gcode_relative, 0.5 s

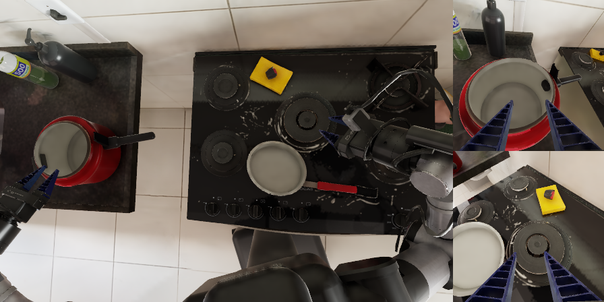R 346 -290 131, 59 50 -63, 56 -82 -12, 43. L 467 479 213, 70 -53 -48, -50 -84 19, 50. Camera 280 -100 896, 11 12 -99, -31 -94 -15

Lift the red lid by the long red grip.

T1 G91 G1 X-21.0 Y3.9 Z-12.2 A0.6 B1.2 C4.3 S41.5
T2 G91 G1 X6.2 Y-2.1 Z-2.7 A2.6 B7.2 C-1.1 S49.8
